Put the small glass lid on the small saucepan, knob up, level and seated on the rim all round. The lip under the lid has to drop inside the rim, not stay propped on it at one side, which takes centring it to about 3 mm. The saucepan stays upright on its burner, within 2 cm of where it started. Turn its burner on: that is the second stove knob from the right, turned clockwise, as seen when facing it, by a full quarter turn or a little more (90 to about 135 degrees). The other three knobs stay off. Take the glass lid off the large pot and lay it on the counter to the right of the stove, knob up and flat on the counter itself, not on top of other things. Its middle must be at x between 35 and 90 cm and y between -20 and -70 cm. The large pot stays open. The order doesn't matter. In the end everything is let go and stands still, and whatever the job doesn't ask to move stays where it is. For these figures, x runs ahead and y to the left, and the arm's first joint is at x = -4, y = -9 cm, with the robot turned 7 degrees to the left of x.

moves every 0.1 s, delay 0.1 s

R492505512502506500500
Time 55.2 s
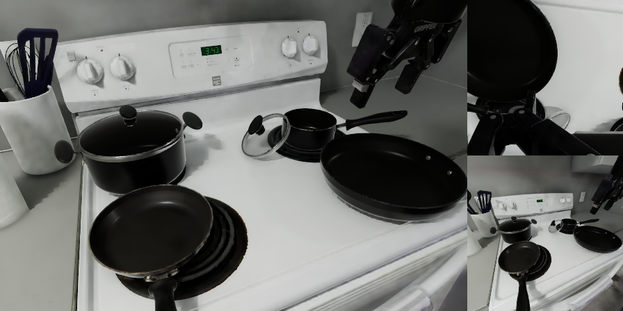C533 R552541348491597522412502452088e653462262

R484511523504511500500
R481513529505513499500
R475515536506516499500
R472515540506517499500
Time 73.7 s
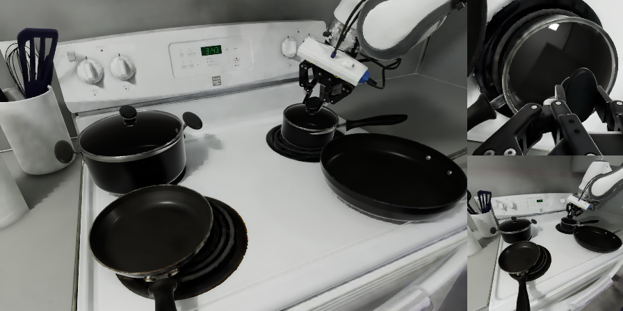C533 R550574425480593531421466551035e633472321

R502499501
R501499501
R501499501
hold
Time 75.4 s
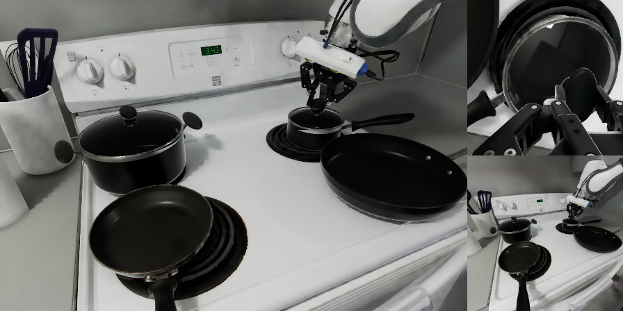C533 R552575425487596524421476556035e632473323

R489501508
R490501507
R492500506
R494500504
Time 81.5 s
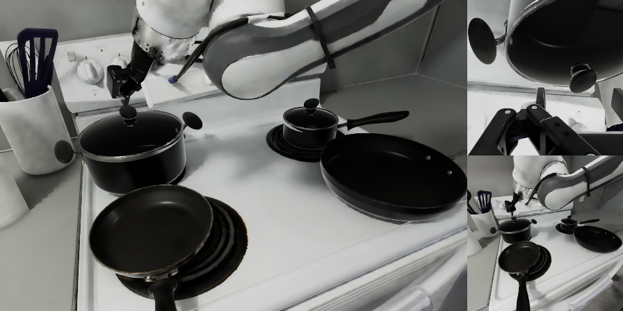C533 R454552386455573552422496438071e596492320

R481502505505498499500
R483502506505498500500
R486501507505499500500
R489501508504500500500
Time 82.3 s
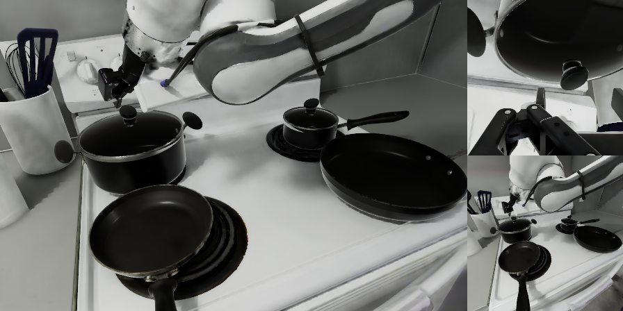C533 R451552386454572552424499435071e593495320

R495501504
R497500503
R500498502
R502498501
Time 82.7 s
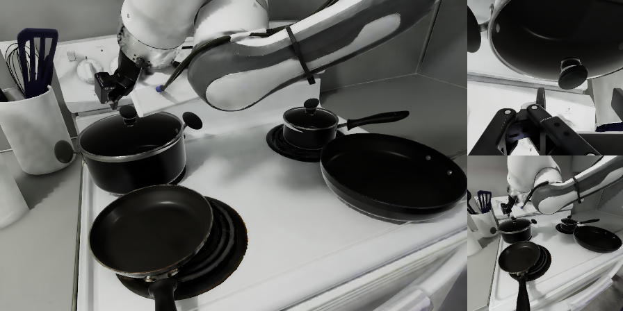C533 R448553387454570554425501434071e591498320

R503498500
R503499499
R502500499
R502500499
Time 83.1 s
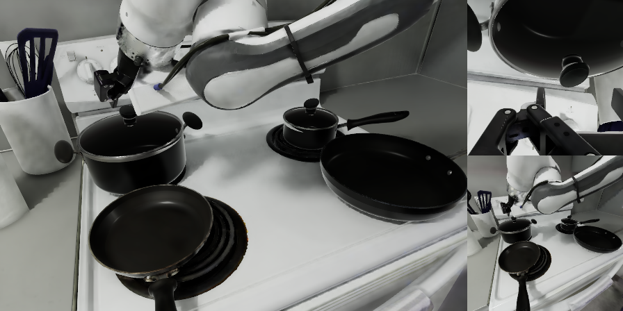C533 R448553388454570555424500436071e591498320

R502500499
R502500499
R502500499
R502500499
R496508503499499499500
R492515507
R488520510
R484521512498499499500
R484519511
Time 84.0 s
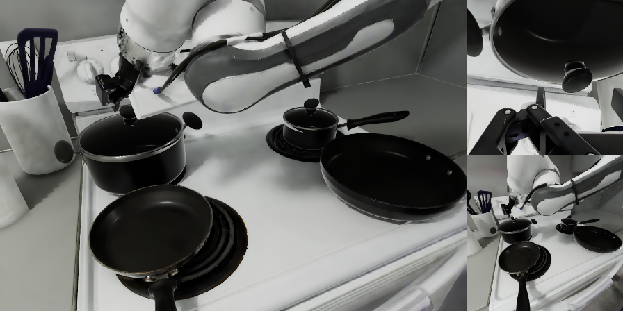C533 R449555388455571555423500436071e591499321

R484515511
R485512509
R487510509
R488510508
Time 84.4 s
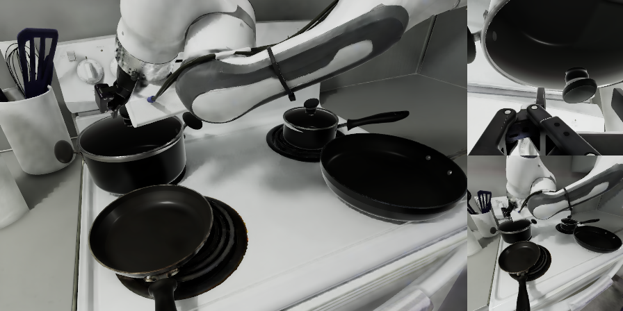C533 R446559391456571554422500437071e587505322

R488510508
R489510508
R490508507
R492506505
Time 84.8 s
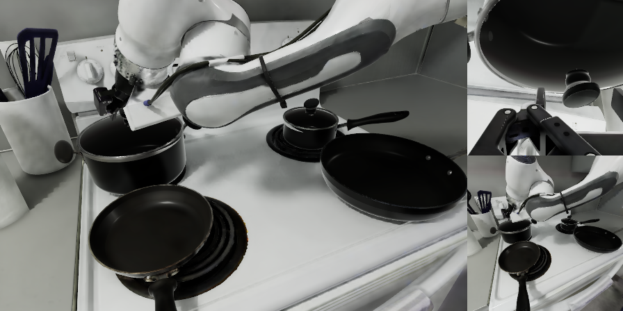C533 R444562393456571555422500437071e585509322

R493505504
R494503503
R495503502
R495503502499498499460
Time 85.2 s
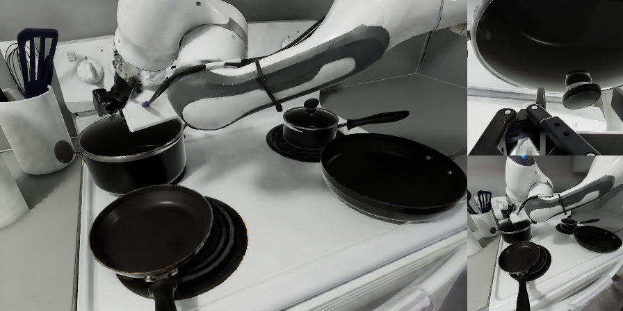C533 R443562393456571555422500437071e584511322

R496504501499498499460
R497503501499498499460
R498502501500499500460
R499500501500499500460
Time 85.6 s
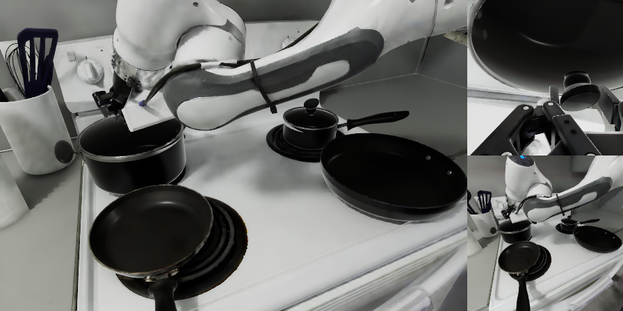C533 R442563394456572553423500436041e583513322

R500499500500500500463
R500500499500500500464
R500500499500500500464
hold
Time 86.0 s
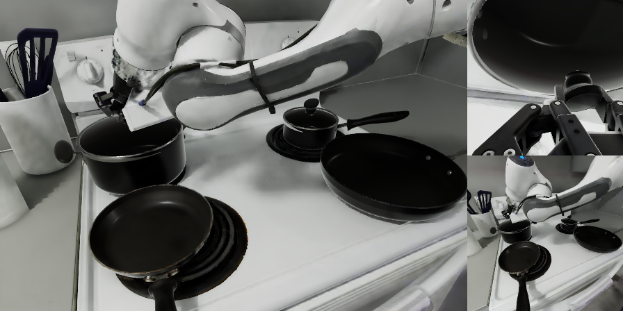C533 R442563394456572553424501435036e583514322

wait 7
R503481498
R506462496
R520450488
R534438481
R532439483
R528443487502500502490
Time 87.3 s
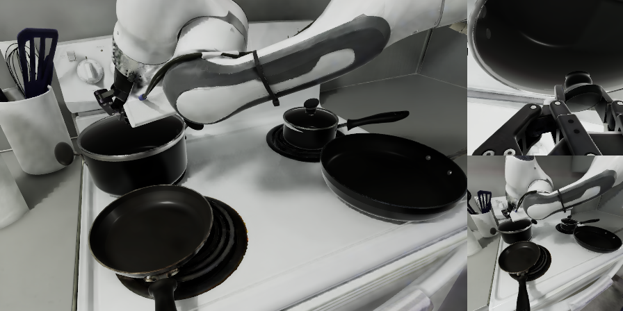C533 R445561392457574552424501435036e585510322

R522451493503501503490
R516460497502501504490
R512465498502501504490
R509465500502501505490
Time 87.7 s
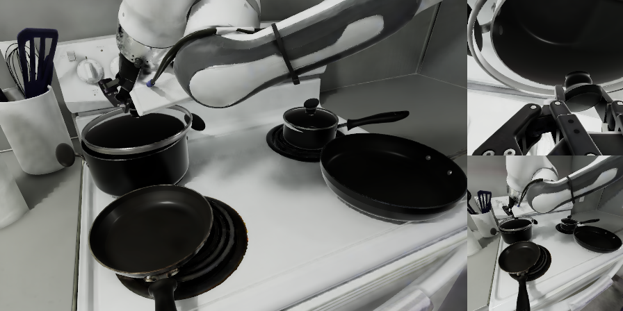C533 R449557389458575551424502435036e589501321

R506464500503500505490
R504466499503500504490
R502473498503500502490
R500483498503500501490
